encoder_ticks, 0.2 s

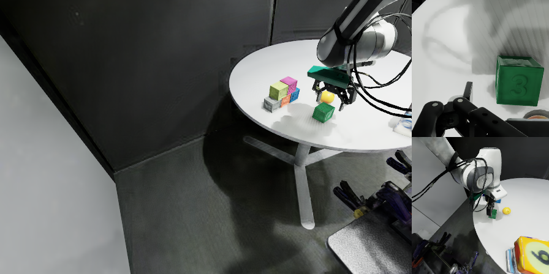R joints 4 41 -14 -118 18 153 58, 555 -119 72, -4 -1 -100, 98 18 -4, 88. Camera 134 551 614, 67 -23 -70, -43 -90 -11
2093,2512,1887,710,2248,3791,2705,88

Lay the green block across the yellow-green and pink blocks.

2066,2529,1910,727,2263,3818,2675,88
